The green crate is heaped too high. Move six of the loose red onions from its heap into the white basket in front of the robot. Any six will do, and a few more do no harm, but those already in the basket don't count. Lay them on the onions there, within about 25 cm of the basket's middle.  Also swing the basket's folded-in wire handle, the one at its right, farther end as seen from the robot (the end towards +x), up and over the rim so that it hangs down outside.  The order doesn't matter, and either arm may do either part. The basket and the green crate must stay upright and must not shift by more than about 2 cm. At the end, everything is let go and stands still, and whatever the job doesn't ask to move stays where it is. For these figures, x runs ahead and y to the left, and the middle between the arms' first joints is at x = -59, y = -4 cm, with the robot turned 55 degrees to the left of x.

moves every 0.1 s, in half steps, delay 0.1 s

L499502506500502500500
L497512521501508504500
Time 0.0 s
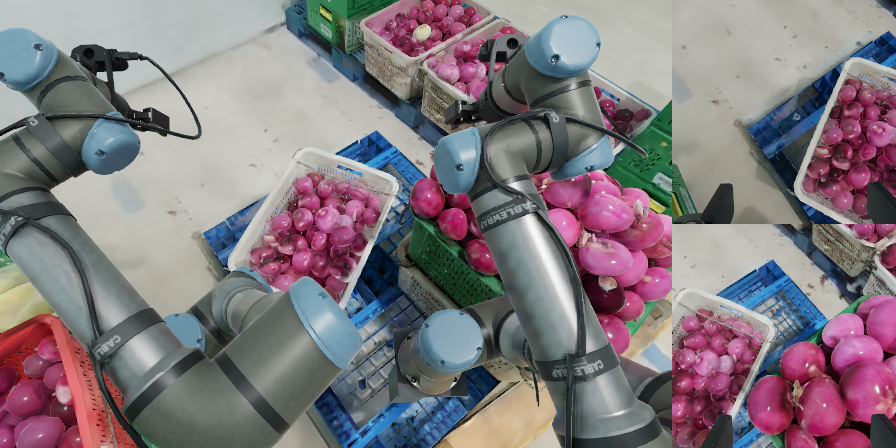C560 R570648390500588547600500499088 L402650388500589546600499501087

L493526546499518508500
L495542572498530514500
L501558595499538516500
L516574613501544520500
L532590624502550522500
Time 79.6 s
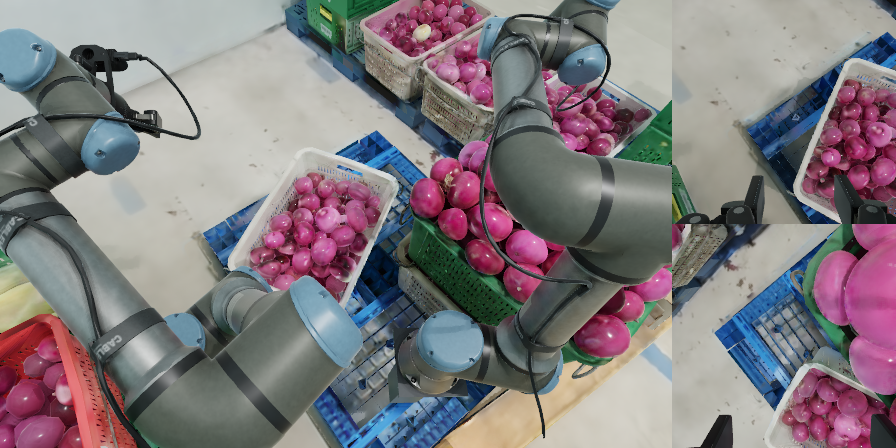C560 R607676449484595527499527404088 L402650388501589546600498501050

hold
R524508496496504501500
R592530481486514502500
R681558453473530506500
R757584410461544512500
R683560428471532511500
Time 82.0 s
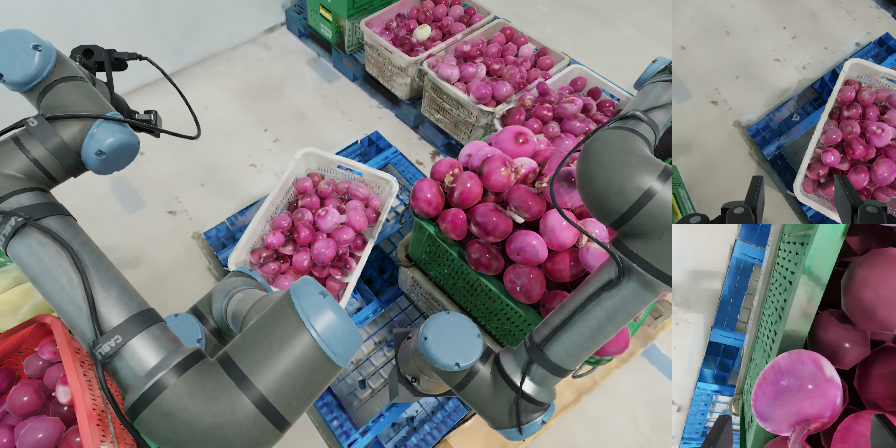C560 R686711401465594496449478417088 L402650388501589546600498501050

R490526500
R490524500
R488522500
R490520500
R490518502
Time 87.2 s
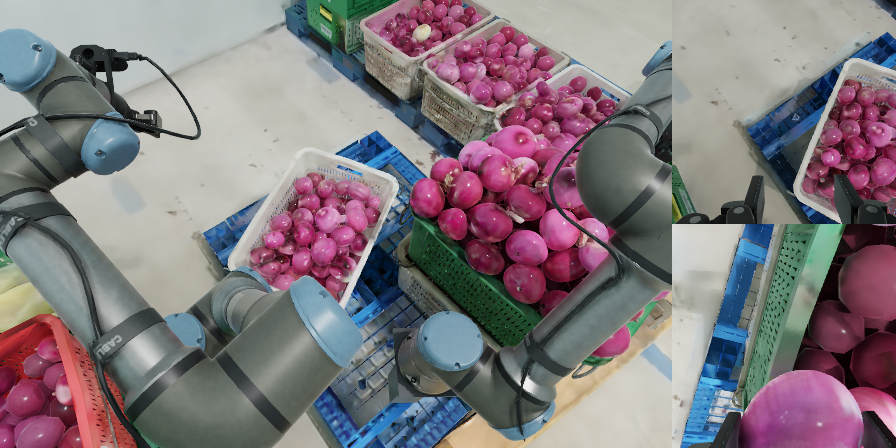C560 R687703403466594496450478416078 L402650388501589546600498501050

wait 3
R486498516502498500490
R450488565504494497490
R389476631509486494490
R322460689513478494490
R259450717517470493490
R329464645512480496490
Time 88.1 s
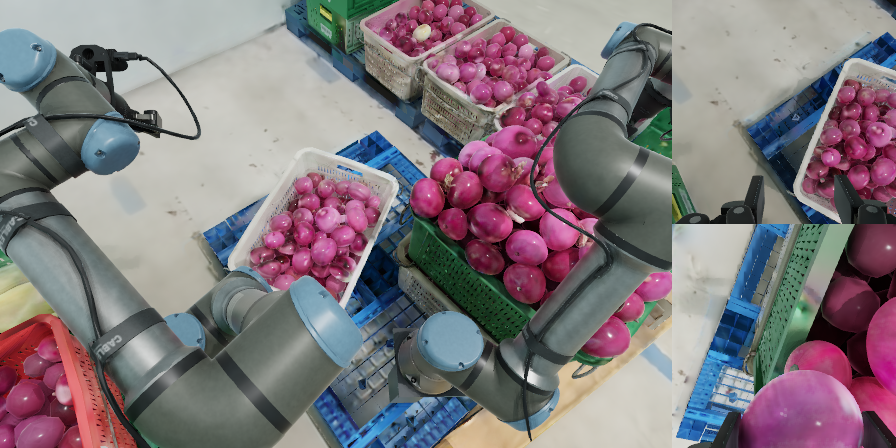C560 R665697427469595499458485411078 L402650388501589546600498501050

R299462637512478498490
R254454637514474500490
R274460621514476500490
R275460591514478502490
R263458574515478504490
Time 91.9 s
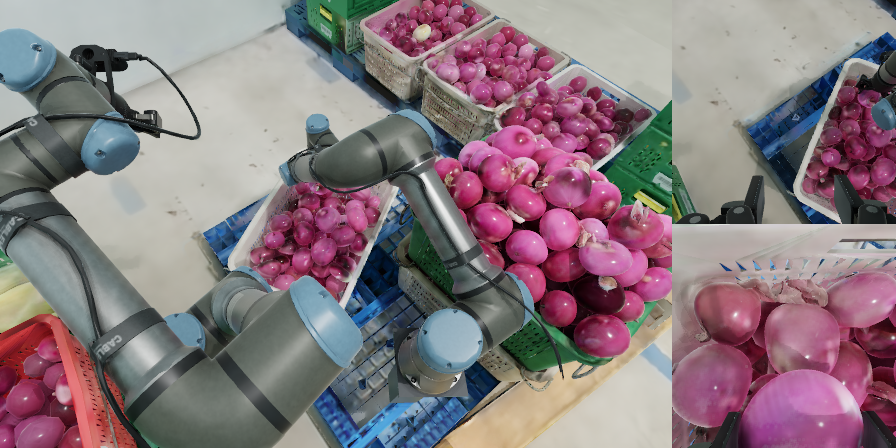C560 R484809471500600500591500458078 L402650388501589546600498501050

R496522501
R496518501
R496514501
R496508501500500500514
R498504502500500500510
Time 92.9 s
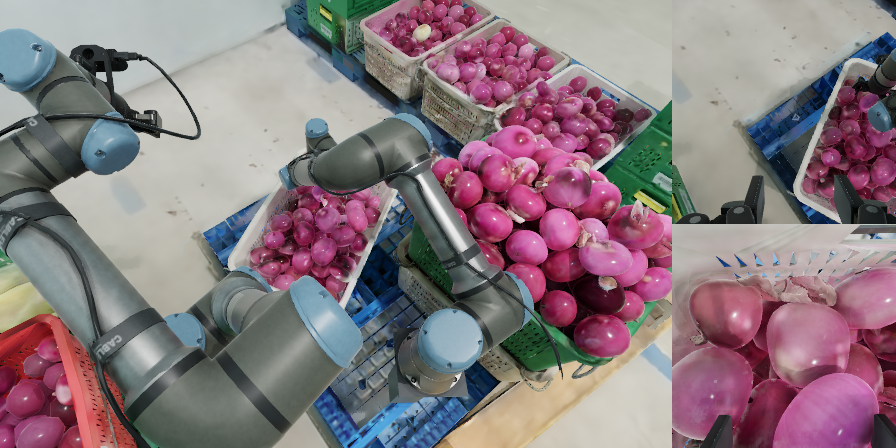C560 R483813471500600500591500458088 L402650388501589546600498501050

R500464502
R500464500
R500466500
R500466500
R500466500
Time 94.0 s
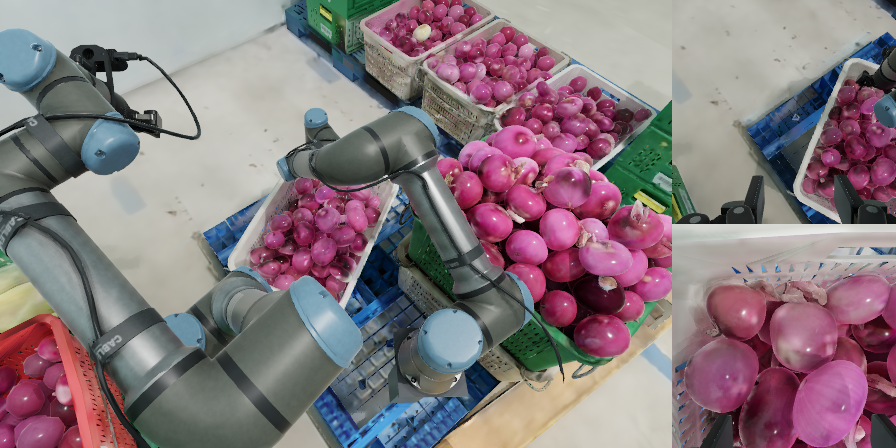C560 R483803472500600500591500458088 L402650388501589546600498501050

R603436550496516499500
R660402574493526497500
R711370580491532497500
R757344572489536496500
R677390543491524497500
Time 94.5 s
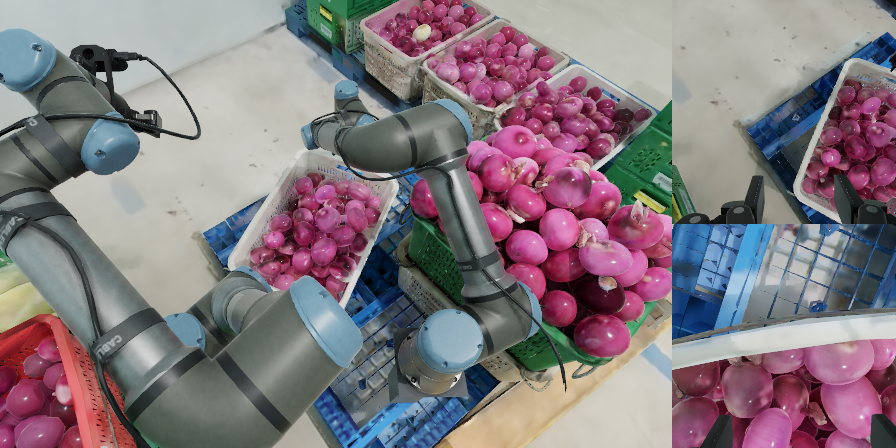C560 R514784484502600494583495444088 L402650388501589546600498501050

R696378525492528499500
R738356504490532500500
R715370504492530499500
R712366480492528499500
R731350451490532500500
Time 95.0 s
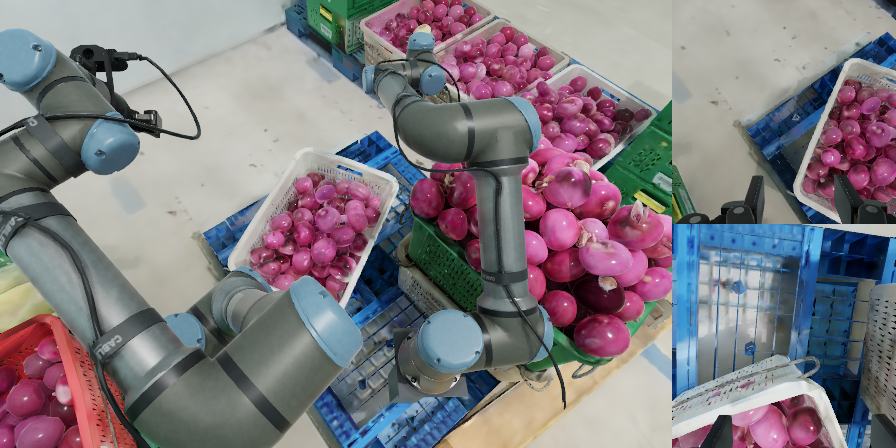C560 R562755488501599487568490428088 L402650388501589546600498501050

R711366454492530499500
R690370435492528501500
R688368411490528502500
R668382422492524501500
R637396419494522501500
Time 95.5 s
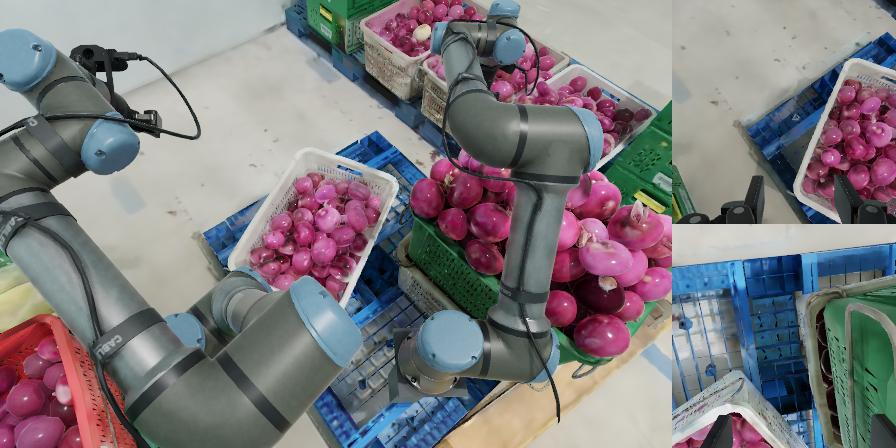C560 R609723472496598479549484415088 L402650388501589546600498501050

R622406416494520503500
R640390399492524503500
R583430434496514503500
R534470470
R509490492
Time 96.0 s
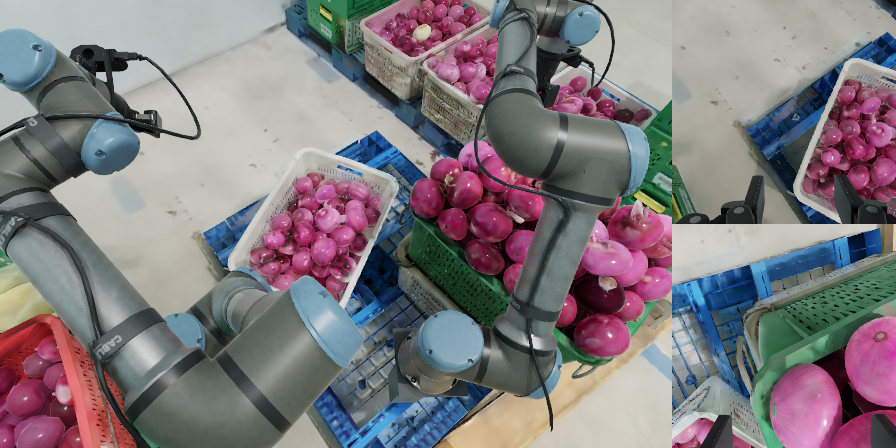C560 R633705456492597476537480409088 L402650388501589546600498501050

hold
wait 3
R543508463490510500500
R625522371468534501500
R692530283450554504500
R639522334462540504500
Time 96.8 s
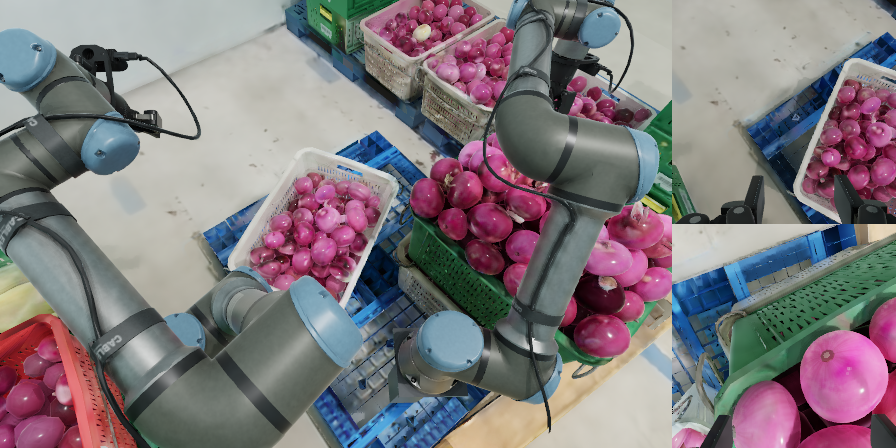C560 R646706442487593466526470408088 L402650388501589546600498501050

R589512383474526502500
R532506456490510500500
R525504466492508501500
hold
hold
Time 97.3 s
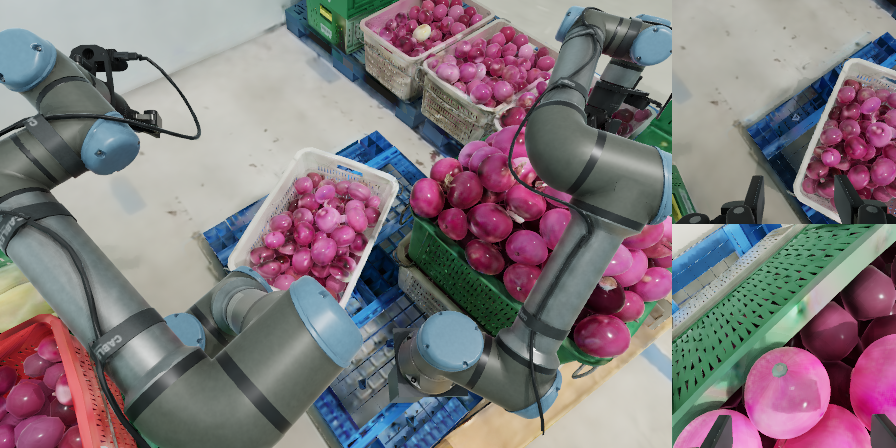C560 R662708421479587455512456411088 L402650388501589546600498501050

R500504500
R500504500
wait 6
R500510498
R497518496
R495524495
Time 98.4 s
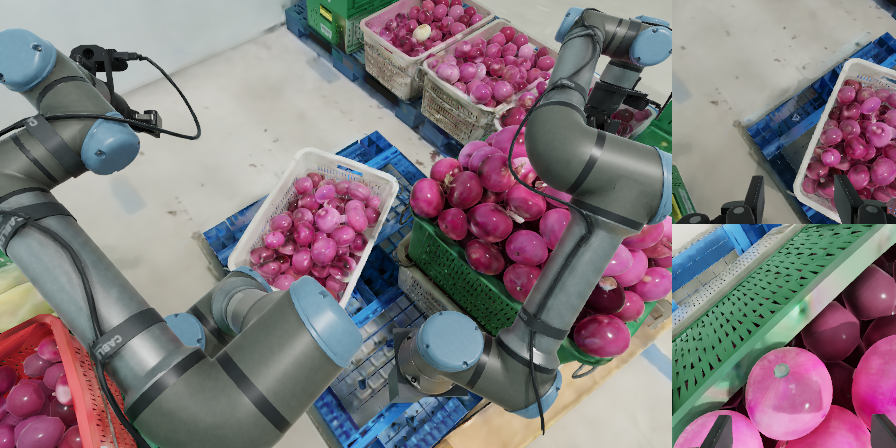C560 R662709421479586454512456411088 L402650388501589546600498501050

R495520495
R495520495
R495520495
R495520493
R492520491
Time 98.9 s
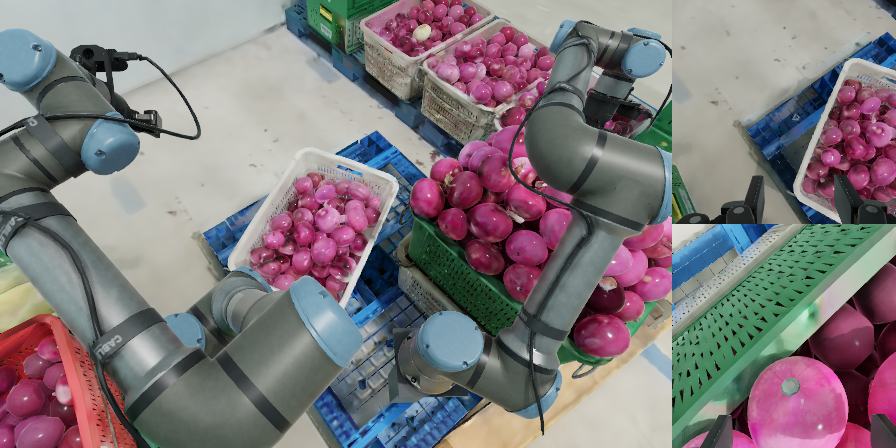C560 R661715420479586454512456411088 L402650388501589546600498501050

R492518489
R494516489
R494514491
R495512493
R497510492
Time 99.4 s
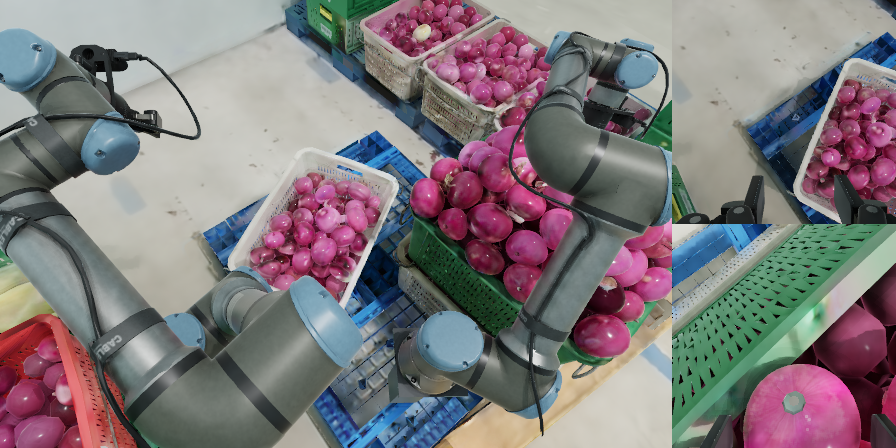C560 R660720417479586454512456411088 L402650388501589546600498501050

R497508494
R497506496
R497502496
R499500496
R500498498
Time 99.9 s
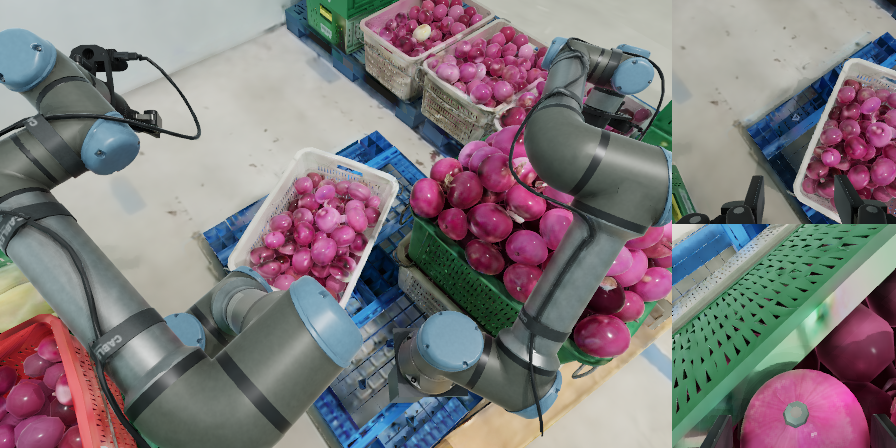C560 R659723416479586454512456411088 L402650388501589546600498501050

R500498500
hold
R500498500500500498460
R500496500502500498460
R500496500502500498460
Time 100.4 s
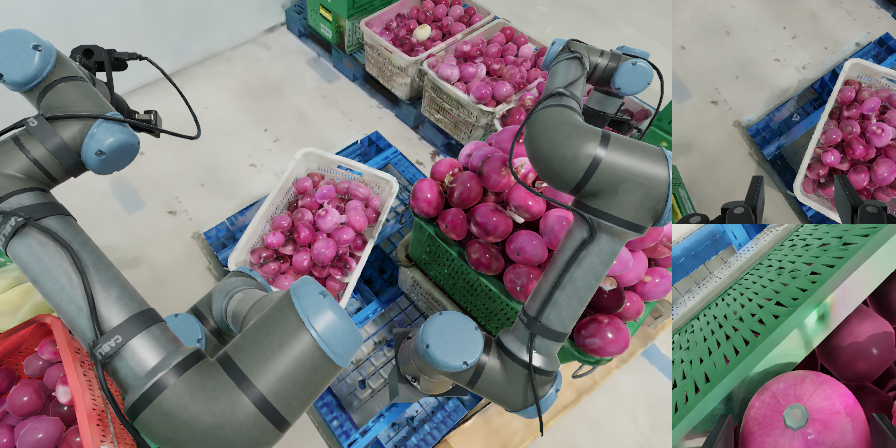C560 R659723416479586454512456411082 L402650388501589546600498501050

R500496500500500500460
R500496502500500500460
R500498502500500500460
hold
hold
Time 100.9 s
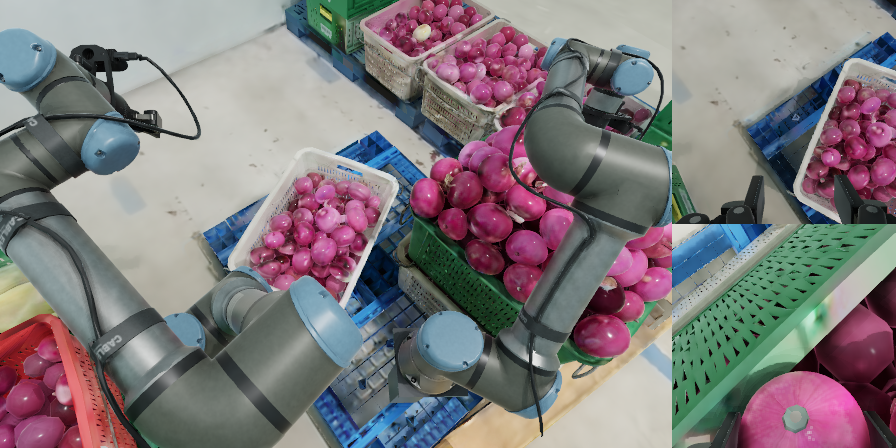C560 R660723416479587454511456411078 L402650388501589546600498501050

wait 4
R502496502
R505494503
R507490505
R509492507
R511490506
R513490508
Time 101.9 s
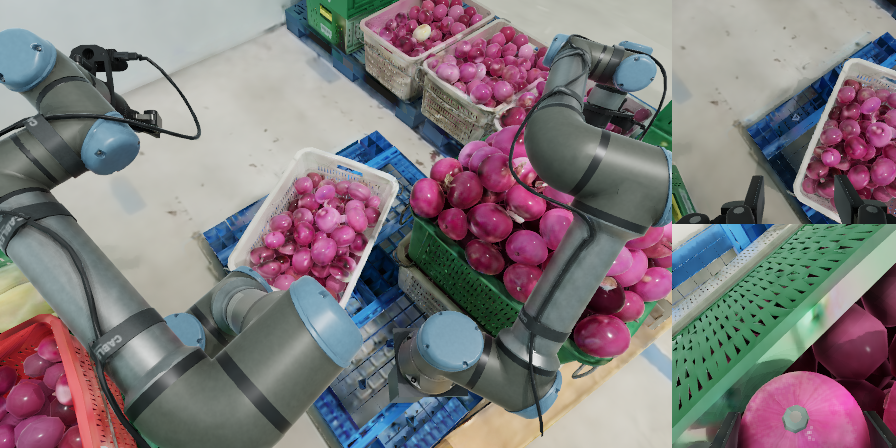C560 R660721417480587454511456411078 L402650388501589546600498501050

R515488508
R518488509
R515482508
R513478506
R509472503
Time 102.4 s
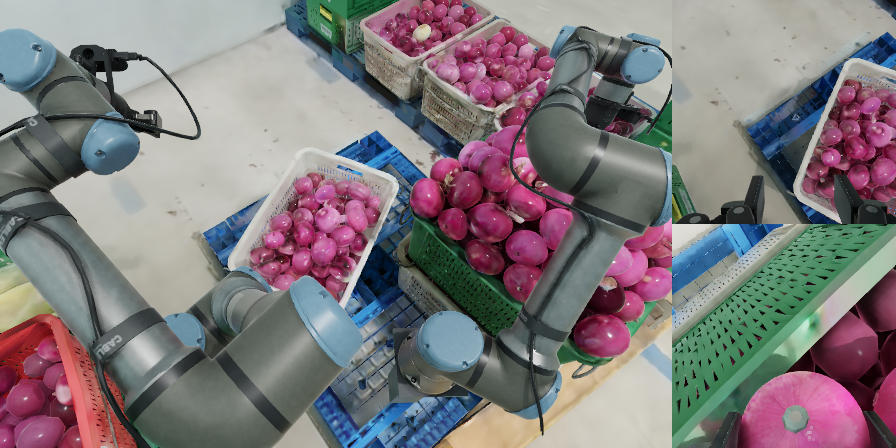C560 R663717419479587454511456411078 L402650388501589546600498501050

R506472501
R504472499
R504470499
R504468499
R504468499
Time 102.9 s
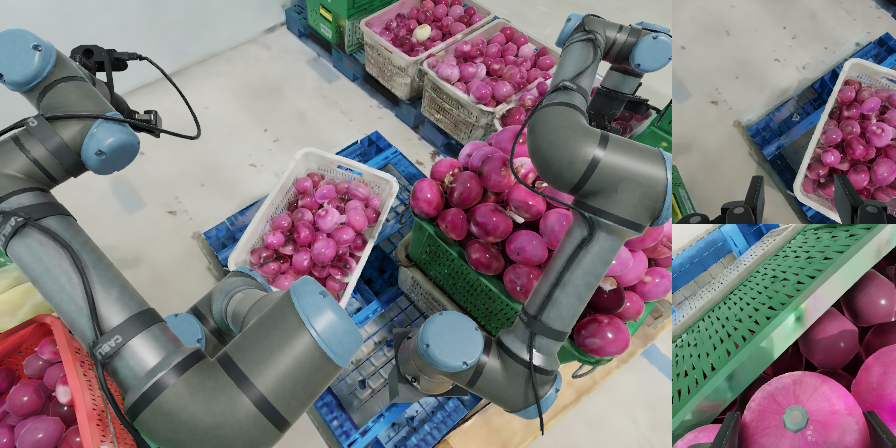C560 R664710419479587454511456411078 L402650388501589546600498501050

R502468500
R502468500
R502468500
R502466502
R502480500
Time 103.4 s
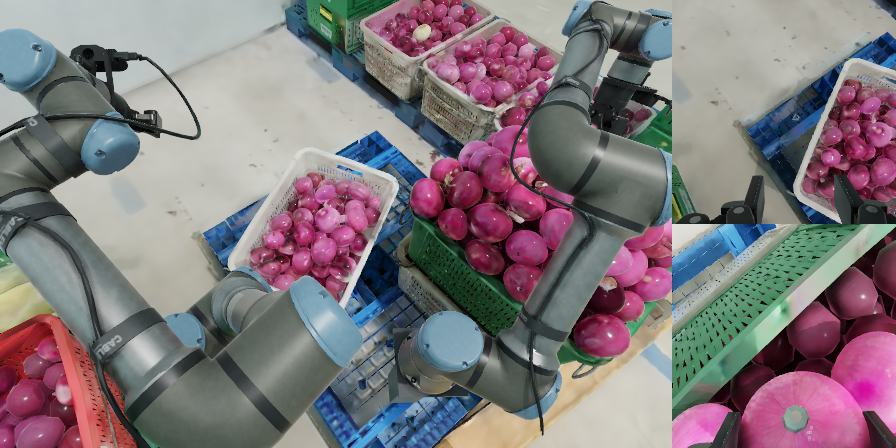C560 R664702419479587454511456411078 L402650388501589546600498501050

R502492500
R502504500
hold
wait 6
R490498526506492501490
R456492590525472502490
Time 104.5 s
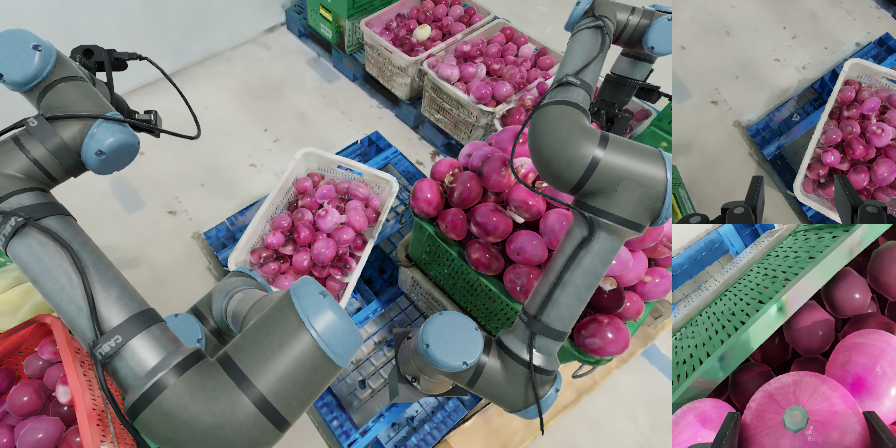C560 R664701419480587454512456411078 L402650388501589546600498501050

R406478673547444503490
R355460730561422502490
R327442738565414502490
R328440706557422501490
R372452636539446502490
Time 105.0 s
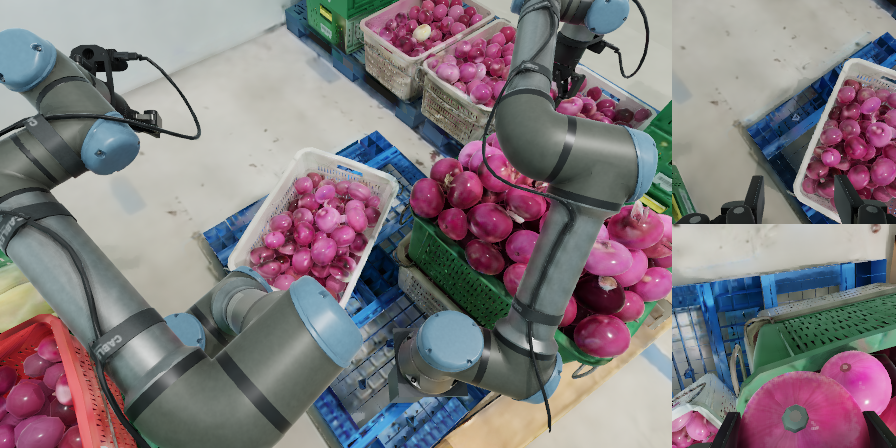C560 R638694460493599484556491417078 L402650388501589546600498501050

R435474561518474501490
R482490515504494501490
R498496500
R498496500
hold
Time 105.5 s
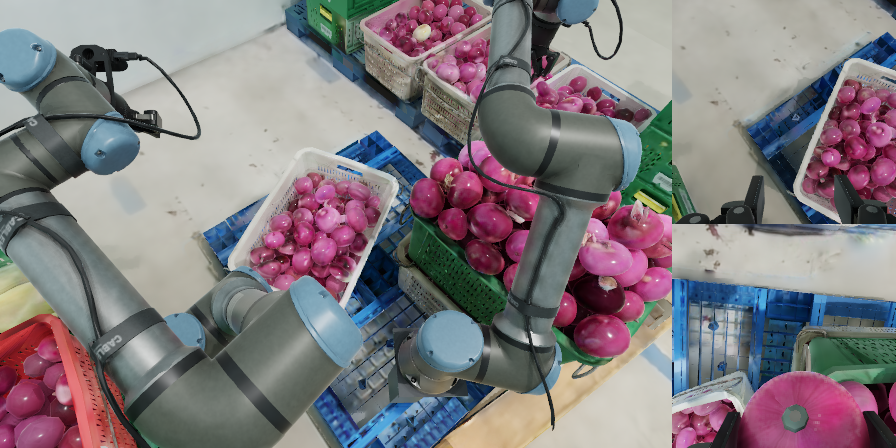C560 R627689473495600496569501428078 L402650388501589546600498501050

hold
R483510509500494500490
R445542535502480500490
R382588572502460500490
R314638601504438499490
R252678609504420499490
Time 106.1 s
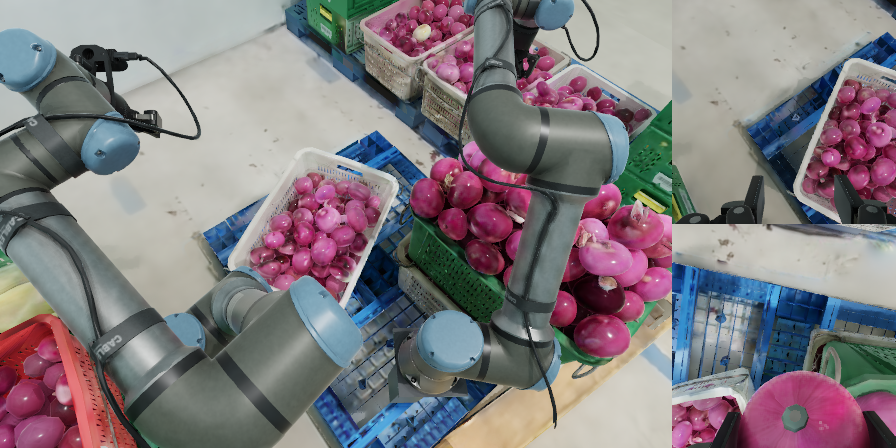C560 R613699481495600496579501439078 L402650388501589546600498501050

R323626569502444500490
R292644554502436500490
R239674540504422499490
R264656532504430499490
R255660503502428498490
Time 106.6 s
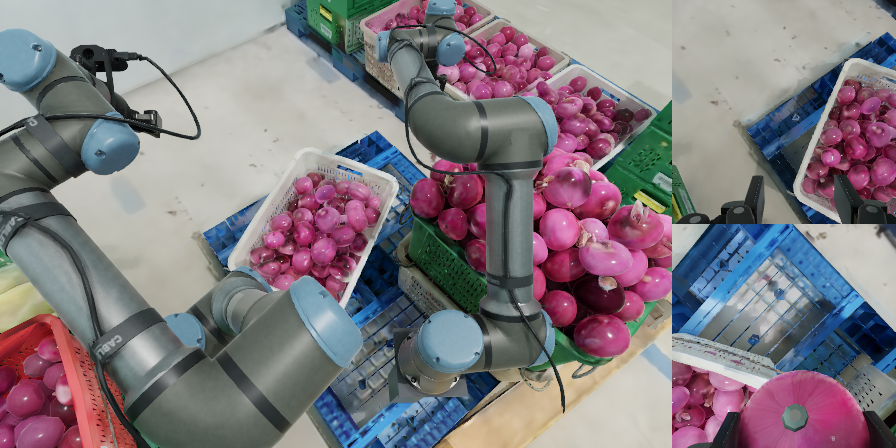C560 R560735496497600497600502492078 L402650388501589546600498501050

R228682471504416499490
R252662469502426500490
R269656438502428500490
R263662408502422500490
R288644414502430500490
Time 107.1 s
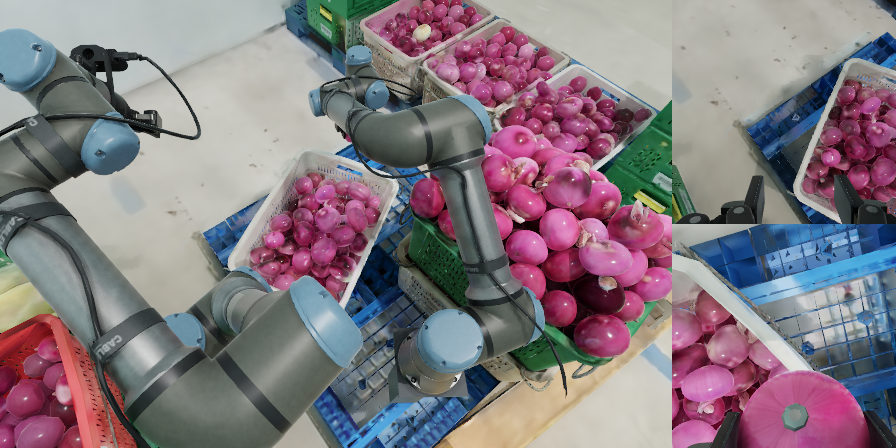C560 R508770489499600498589502546078 L402650388501589546600498501050

R322626403502438500490
R337624390504438499490
R354608398502444500490
R395586412502456500490
R419568426500464500490
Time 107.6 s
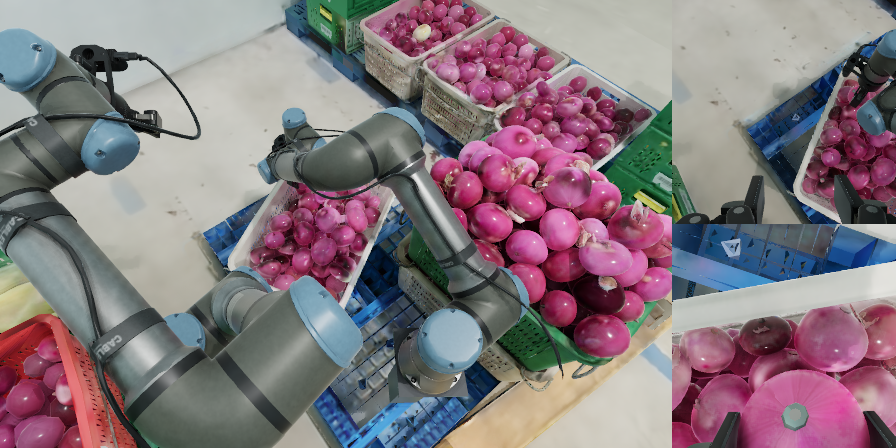C560 R468799466500600499556500583078 L402650388501589546600498501050

R416568420500464500490
R466530463500484500490
R492508491
hold
hold
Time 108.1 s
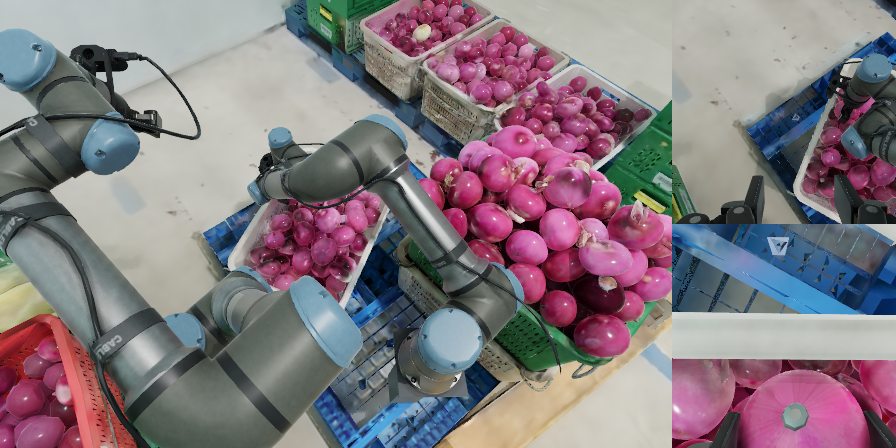C560 R457808456500600500542500591078 L402650388501589546600498501050

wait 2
R500510500
R500520498
R500528498
R498528498
R498524500
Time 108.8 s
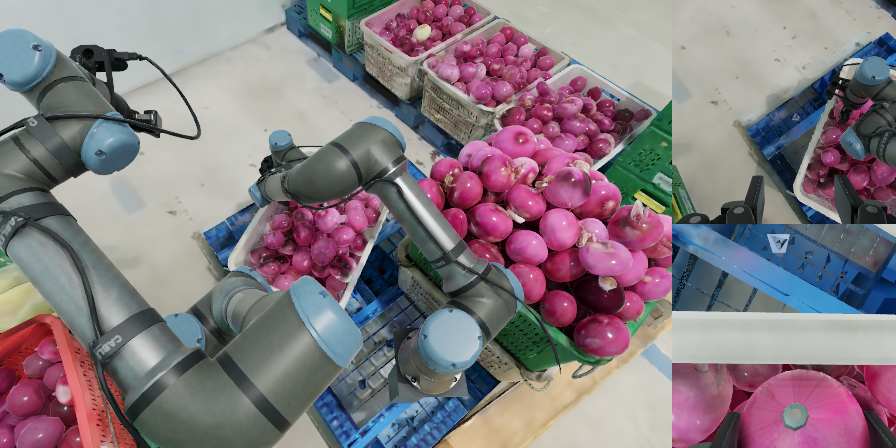C560 R457811456500600500541500591078 L402650388501589546600498501050

R498522500
R498516500
R498514500
R498506500500500500514
R498504500500500500510
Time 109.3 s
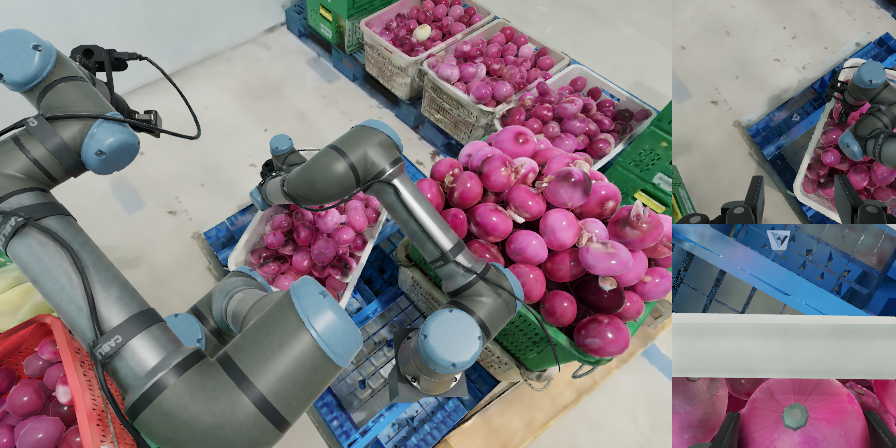C560 R457816456500600500541500591078 L402650388501589546600498501050

R498500500500500500510
R498500498500500500507
R500488498
R500478498
R500468500
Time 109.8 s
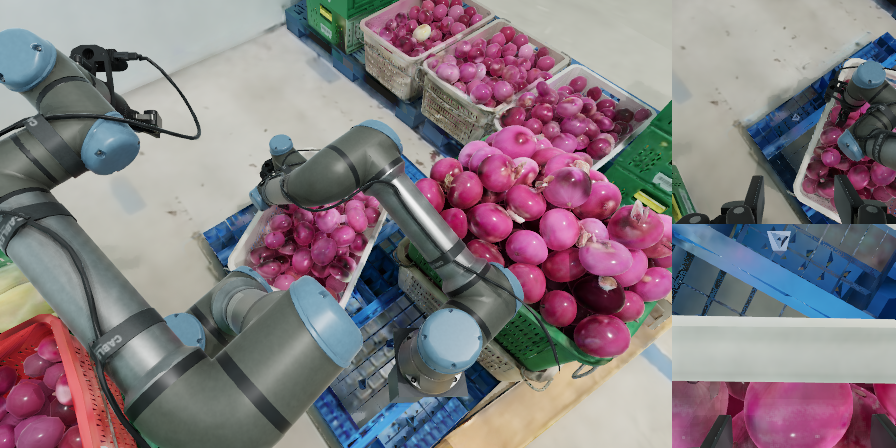C560 R457815455500600499541500591088 L402650388501589546600498501050

R498464502
R500464500
R500464500
R500464500
R500464500
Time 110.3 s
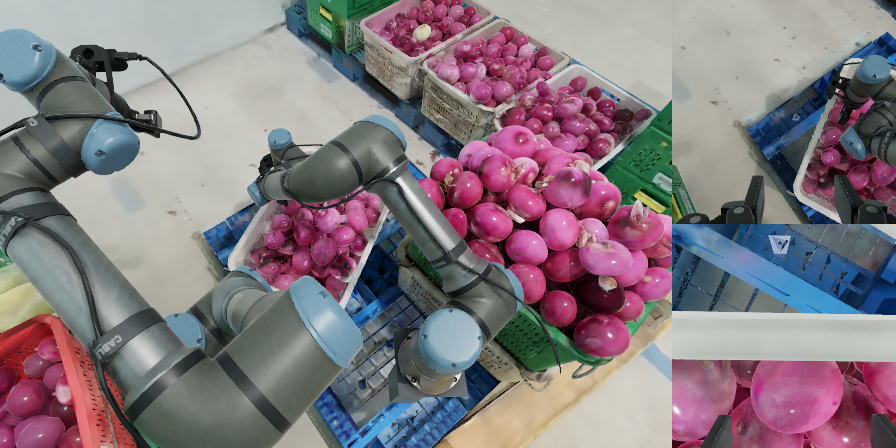C560 R457808456500600499541500591088 L402650388501589546600498501050

R500476500
R500488500
hold
hold
R500484498
R499444492
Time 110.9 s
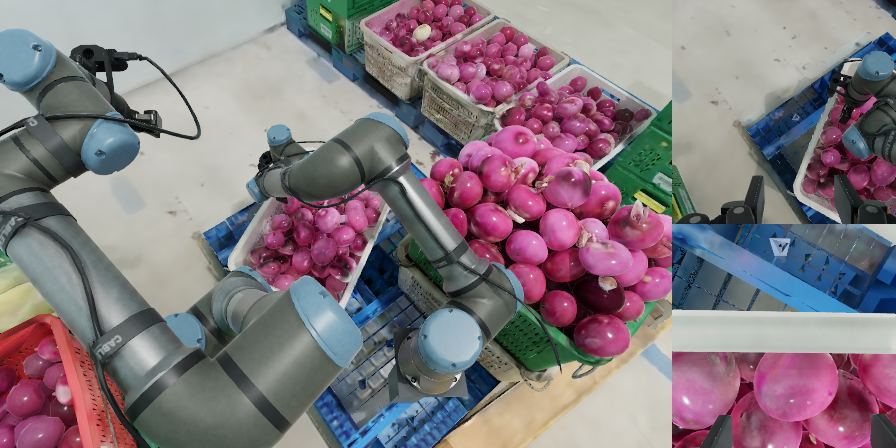C560 R457804455500600499541500591088 L402650388501589546600498501050

R503390479
R508338464
R520304446
R529282430
R545278414
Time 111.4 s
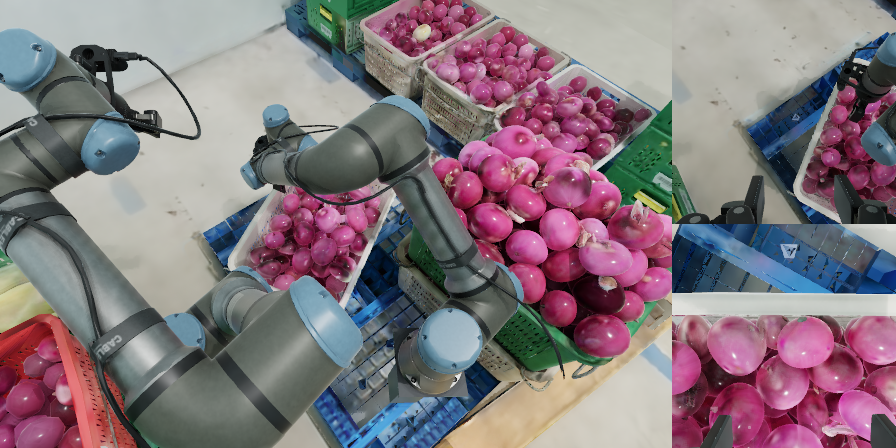C560 R459774448500600499541500591088 L402650388501589546600498501050

R559284401
R570306392
R572334393
R567370402
R556406422
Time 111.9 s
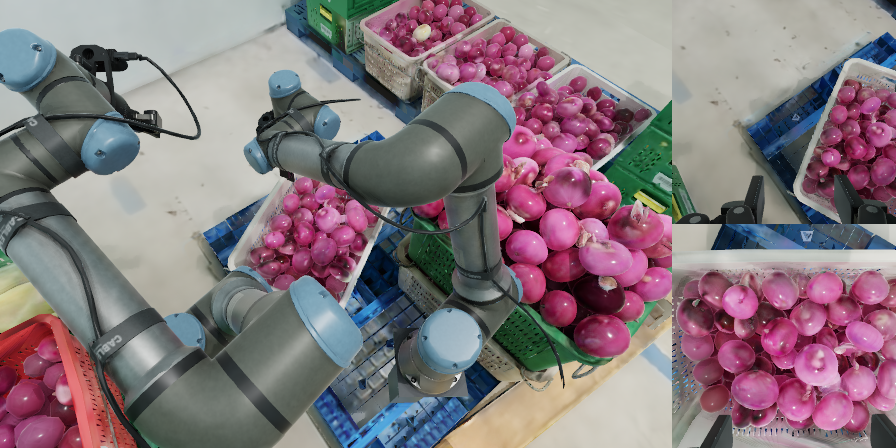C560 R473730426500600500541500591088 L402650388501589546600498501050

R536444450
R517476477
R503494493
hold
hold
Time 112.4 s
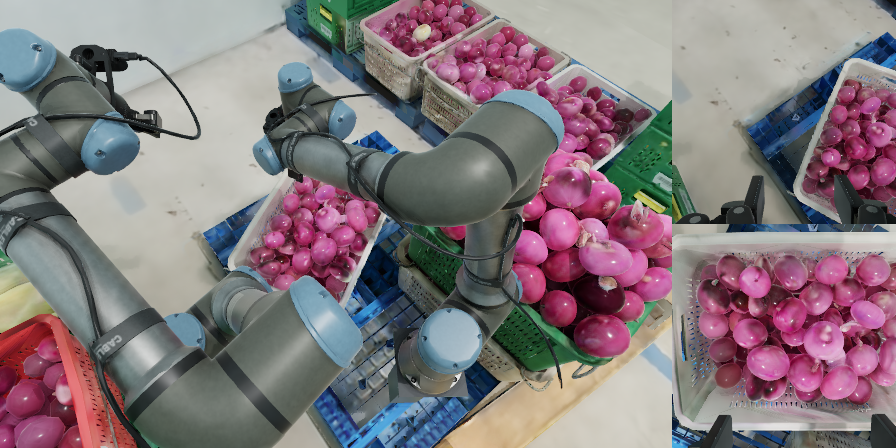C560 R480720418500600500541500591088 L402650388501589546600498501050

hold
hold
hold
hold
hold
